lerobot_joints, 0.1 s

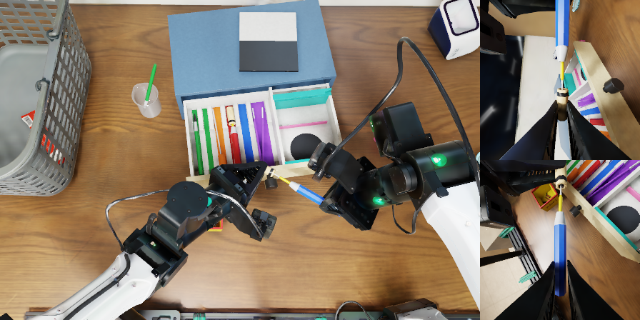R joints 14 75 64 -71 -29 -39, 206 -112 188, 1 49 -87, 84 -48 -26, 15. L joints -38 68 21 32 10 87, 269 6 186, 64 -72 -26, -24 14 -96, 13. Camera 33 39 898, 33 0 -94, 0 -100 0
{"right_j1.pos": 13.8, "right_j2.pos": 74.6, "right_j3.pos": 64.1, "right_j4.pos": -70.9, "right_j5.pos": -28.7, "right_j6.pos": -39.1, "right_grip.pos": 16, "left_j1.pos": -37.9, "left_j2.pos": 67.6, "left_j3.pos": 20.8, "left_j4.pos": 31.6, "left_j5.pos": 10.5, "left_j6.pos": 87.4, "left_grip.pos": 14}

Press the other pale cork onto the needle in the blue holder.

{"right_j1.pos": 13.8, "right_j2.pos": 74.6, "right_j3.pos": 64.1, "right_j4.pos": -70.9, "right_j5.pos": -28.7, "right_j6.pos": -39.0, "right_grip.pos": 0, "left_j1.pos": -39.9, "left_j2.pos": 68.7, "left_j3.pos": 20.9, "left_j4.pos": 32.8, "left_j5.pos": 9.6, "left_j6.pos": 86.6, "left_grip.pos": 0}
